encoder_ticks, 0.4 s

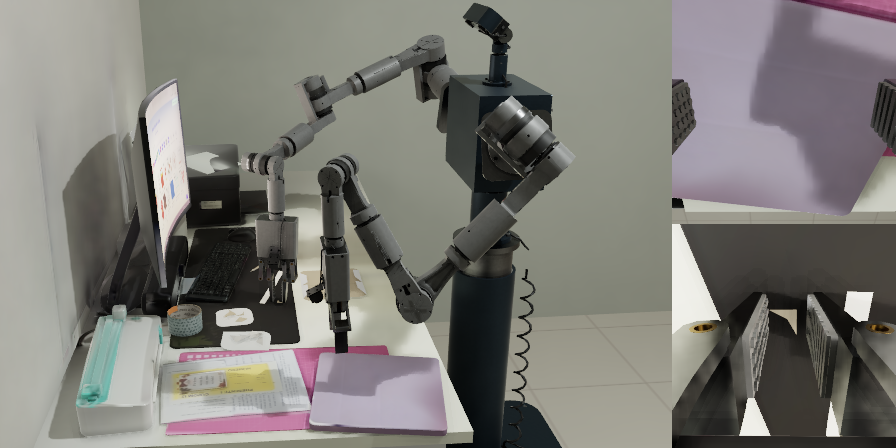R joints -12 102 27 -34 70 79 -21, 467 10 25, 1 1 -100, 97 -26 0, 20. L joints 44 93 -100 -107 -22 150 -29, 367 435 123, -4 0 -100, 2 -100 0, 81. Camera 512 1774 851, -10 -93 -34, -99 10 0
1910,3205,2350,1664,2847,2950,1814,20,2544,3103,916,832,1801,3759,1723,81

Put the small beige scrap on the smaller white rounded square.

1910,3206,2348,1663,2849,2949,1804,21,2544,3103,916,832,1801,3759,1723,81
